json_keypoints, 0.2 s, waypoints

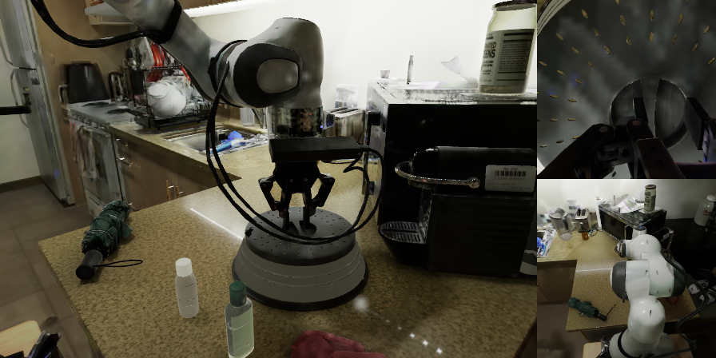R 537 -80 102, -2 -2 -100, -83 55 0, 34. Camera 101 -495 409, 62 70 -34, 74 -67 -2
{"arm": {"points": [538.9, -77.7, 221.7, 559.1, -95.3, 101.7, 514.3, -65.5, 101.9]}}

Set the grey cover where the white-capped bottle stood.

{"arm": {"points": [552.9, -76.5, 227.0, 574.5, -91.7, 106.9, 529.4, -62.8, 107.1]}}
